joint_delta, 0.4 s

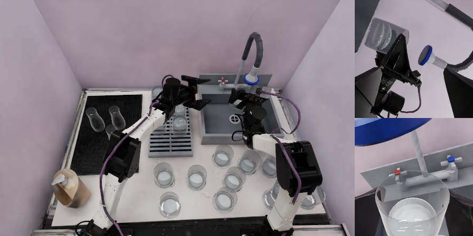R joints 6 112 61 59 10 15, 562 -260 211, 99 -6 13, -2 -96 -29, 77. L joints -28 134 114 7 26 -111, 542 -92 245, 57 -79 -21, 47 11 88, 85. Camera -85 46 934, 57 -1 -82, 0 -100 1

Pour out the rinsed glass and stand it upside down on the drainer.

R500496500500500500459 L500500500495498501501
